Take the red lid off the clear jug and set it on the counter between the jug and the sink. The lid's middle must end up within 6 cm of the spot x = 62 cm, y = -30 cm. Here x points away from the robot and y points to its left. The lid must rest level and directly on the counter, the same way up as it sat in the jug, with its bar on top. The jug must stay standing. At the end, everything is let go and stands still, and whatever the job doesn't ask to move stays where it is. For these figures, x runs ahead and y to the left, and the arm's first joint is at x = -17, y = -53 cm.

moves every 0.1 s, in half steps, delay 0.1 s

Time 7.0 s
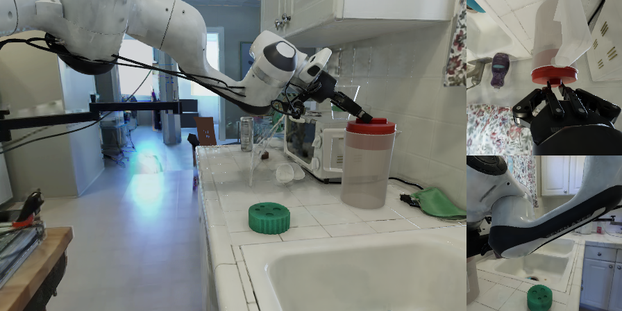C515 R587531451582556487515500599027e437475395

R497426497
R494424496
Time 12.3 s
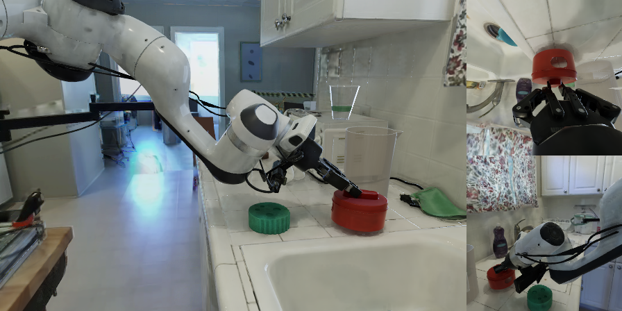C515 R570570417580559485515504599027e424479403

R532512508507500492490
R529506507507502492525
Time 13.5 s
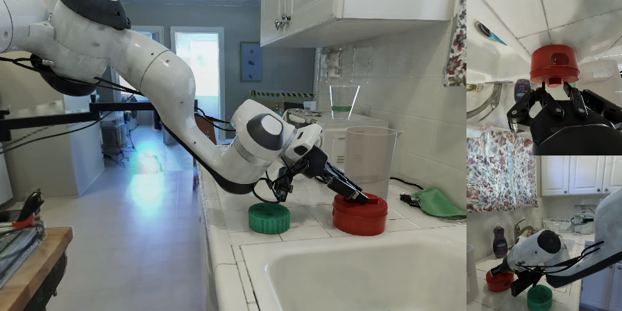C515 R574572418582556487516500599052e427485402

R498496501
R495478498501500502510
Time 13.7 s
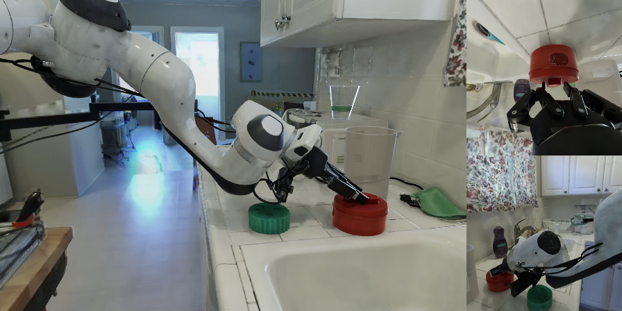C515 R574572418582556487515500599052e427486402

R493458499499500503510
R482432499499500503523
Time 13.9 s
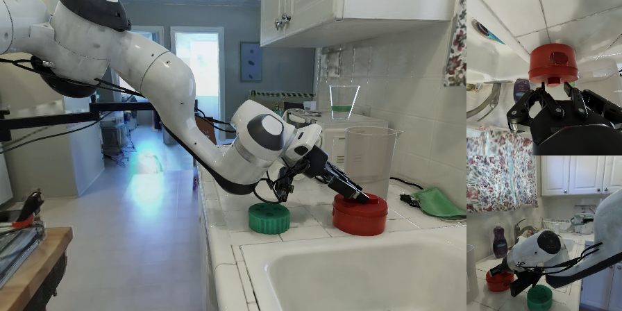C515 R575571418582555487515500599057e427486402

R471412500499500503515
R452404500498500505524
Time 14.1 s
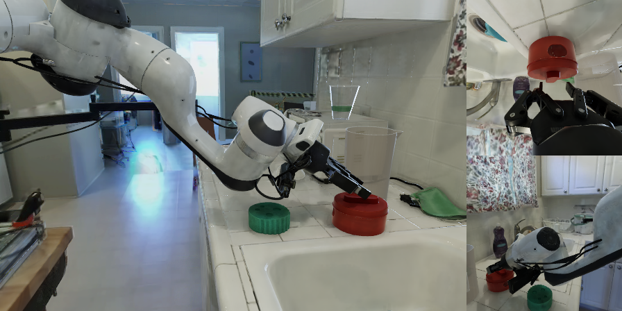C515 R576567419583554488515498599067e426484403

R435404497495500509515
R425420494495500509511
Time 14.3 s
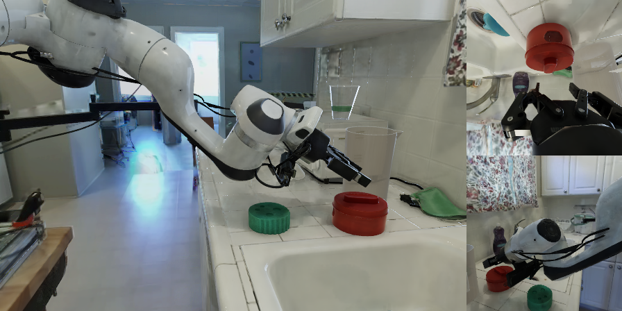C515 R575560420584553489515497599079e424480403

R423434489494500511505
R433462484494500511500
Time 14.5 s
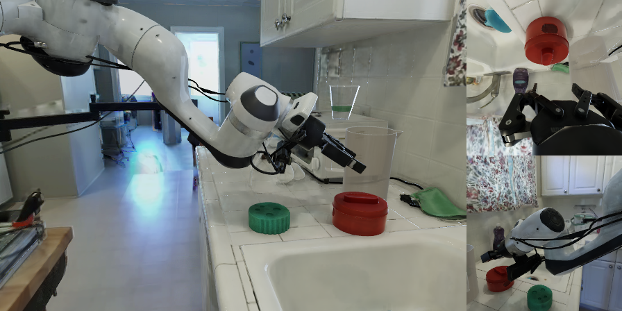C515 R572553421585552489515496599087e421474404

R448486482492500512500
R460500481492500512500
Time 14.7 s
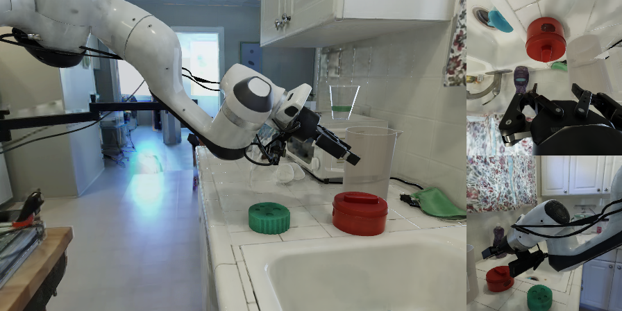C515 R569549422584553489515496599087e418471404

R469504481492500510500
R473504484493500510500
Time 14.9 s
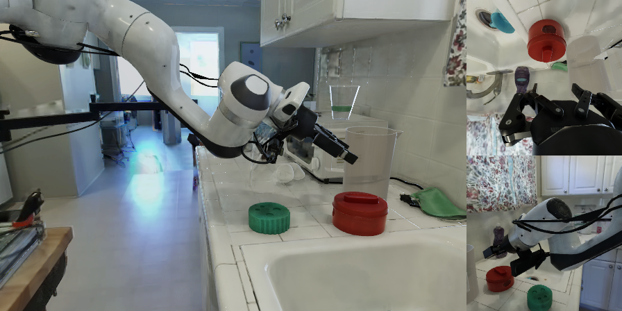C515 R568549421584553489515497599087e417470404

R474502486493500510500
R476500491495500509500
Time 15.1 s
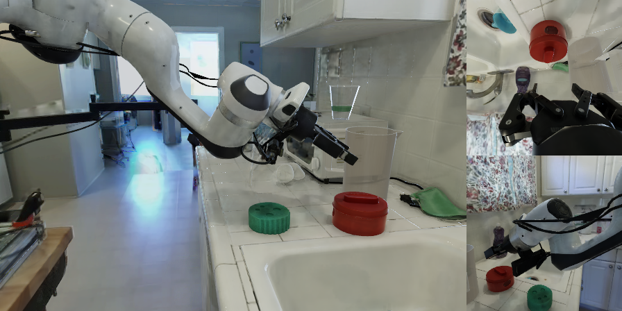C515 R568549420584554488515498599087e417469404

R479500496497500508500
R487500499
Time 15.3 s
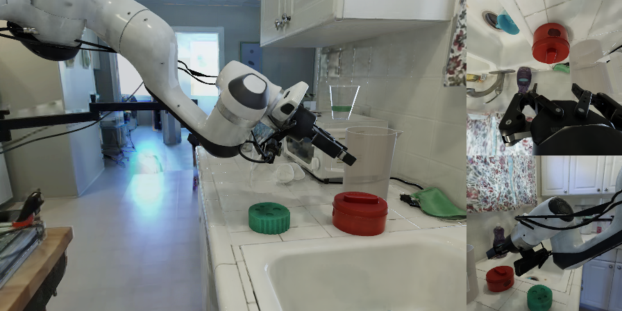C515 R566549419582555487515500599087e416467404

R494500501
hold
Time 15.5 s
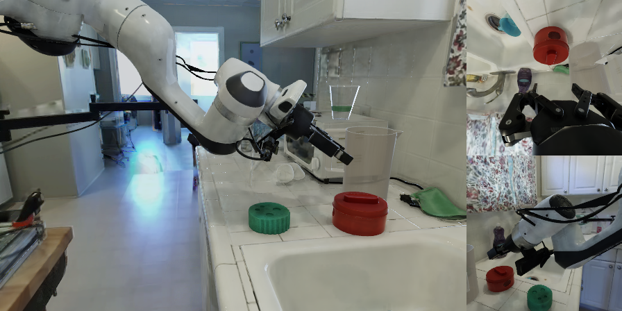C515 R565549419582556487515501599087e416466404

R504502498
R506502499
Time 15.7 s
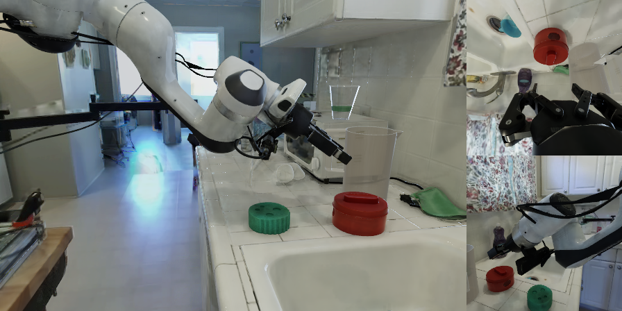C515 R564549419581557487515501599087e416465404

R506502499
R507502501
R507502501
R507500501
R507500501
R507500501
R507502501
R507500501
R506500504
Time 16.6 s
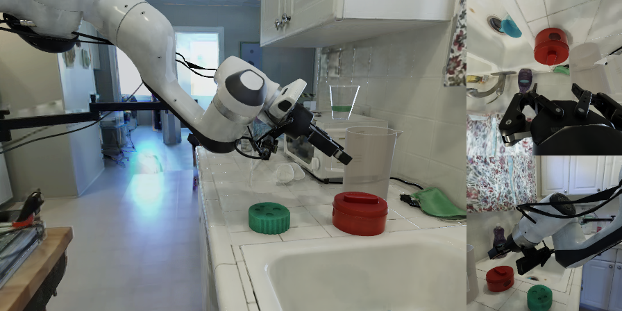C515 R564549419581557487515501599087e416465404

R504500505
R504500505
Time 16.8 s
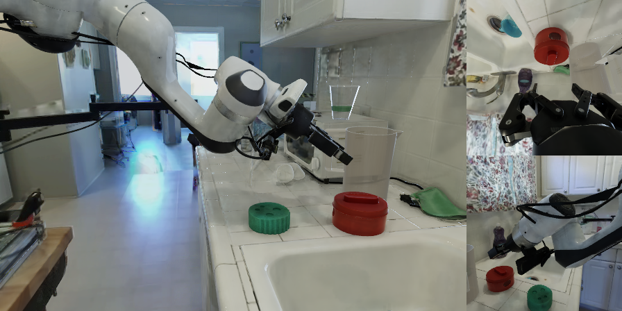C515 R565549419581557487515501599087e416465404

hold
hold
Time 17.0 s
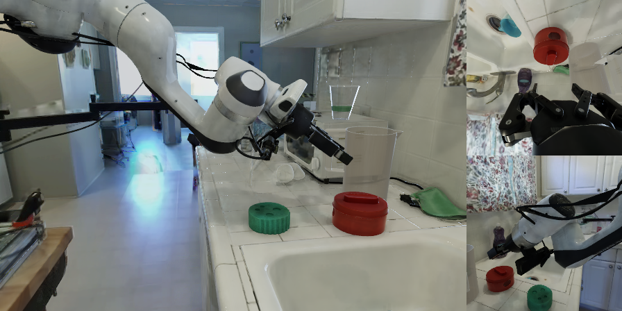C515 R565549419581557487515501599087e416465404

hold
hold
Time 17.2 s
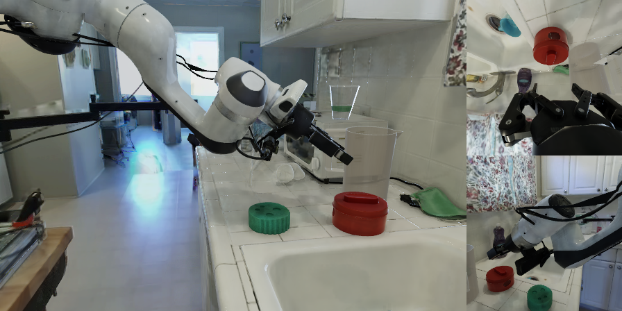C515 R565549419581557487515501599087e416465404

hold
hold
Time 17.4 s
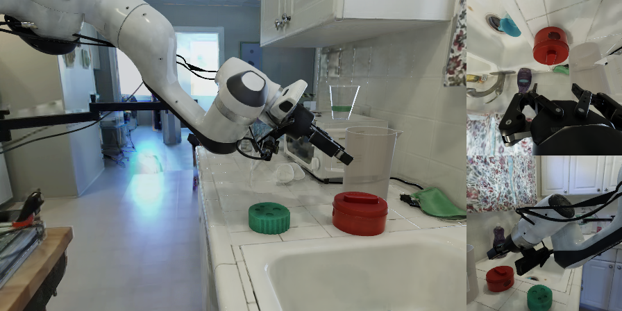C515 R565549419581557487515501599087e416465404

done
